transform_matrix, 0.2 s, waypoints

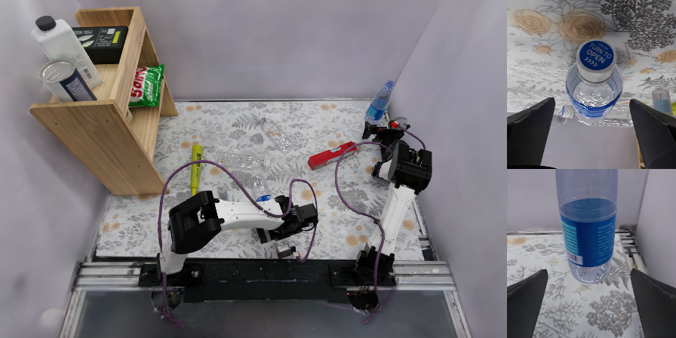R 577 -469 66, 99 -1 15, -1 -100 0, 89. L 192 -18 57, 33 10 -94, -32 95 -1, 84. Camera -167 29 961, 51 1 -86, 0 -100 -1
right matrix: -0.155 -0.009 0.988 0.577 0.002 -1.000 -0.009 -0.469 0.988 0.001 0.155 0.066; gripper: 0.089
left matrix: -0.890 -0.315 0.329 0.192 -0.297 0.949 0.104 -0.018 -0.345 -0.005 -0.938 0.057; gripper: 0.084

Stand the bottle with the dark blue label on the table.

right matrix: -0.154 -0.009 0.988 0.577 0.001 -1.000 -0.009 -0.469 0.988 0.000 0.154 0.066; gripper: 0.090
left matrix: -0.882 -0.331 0.336 0.204 -0.314 0.943 0.107 -0.013 -0.353 -0.011 -0.936 0.026; gripper: 0.085
